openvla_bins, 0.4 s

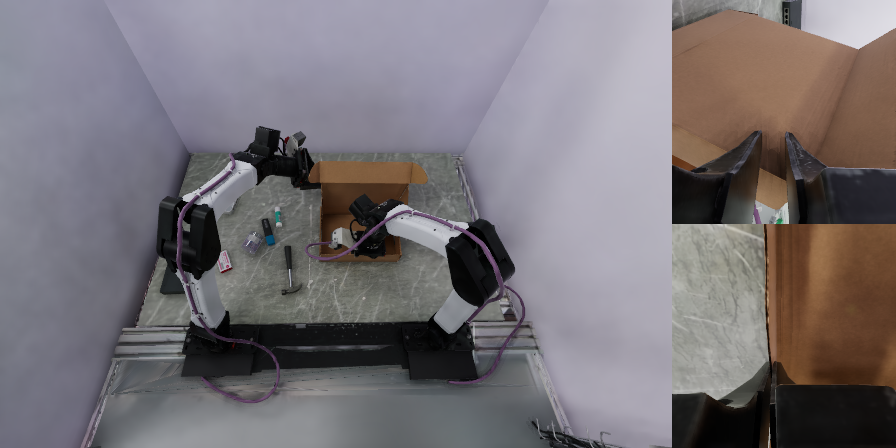R 115 101 879, -19 51 84, -2 -86 51, 2. L -34 -124 807, 89 4 45, 43 -41 -81, 19. Camera 855, 2 -52 -86

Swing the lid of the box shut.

128 128 128 128 128 128 0 128 128 128 128 128 128 57
